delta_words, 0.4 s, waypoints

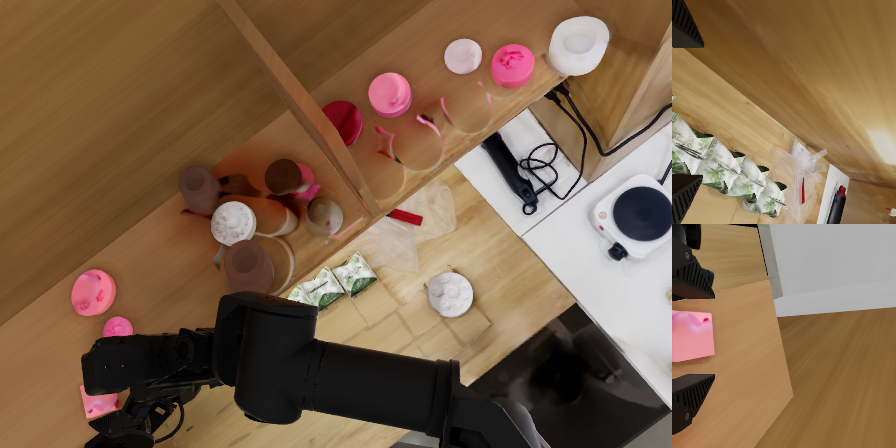R -518 817 2, -86 46 -24, -26 1 97, 71. L -482 1180 136, 36 57 73, 90 0 -44, 108. Camera 1309, -20 94 26, 98 21 0

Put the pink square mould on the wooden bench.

R left 9 down 14 near 4 tipaway 0 open 1
